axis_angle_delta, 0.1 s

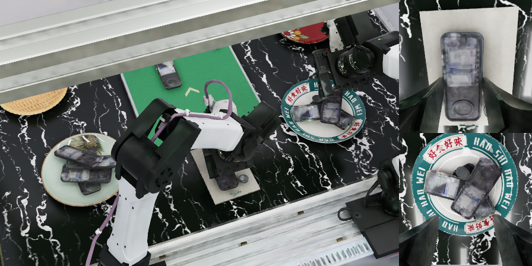R 267 -278 127, 56 0 -83, 1 -100 1, 64. L 213 14 25, 57 4 -82, 1 -100 -4, 47. Camera -522 323 1198, 57 -20 -80, -33 -94 0

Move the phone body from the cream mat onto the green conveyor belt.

right position: 0.0 0.0 0.0; gripper: 6.4
left position: 2.8 0.4 5.4; rotation: -0.93 -0.31 -0.21 1.3; gripper: 0.1
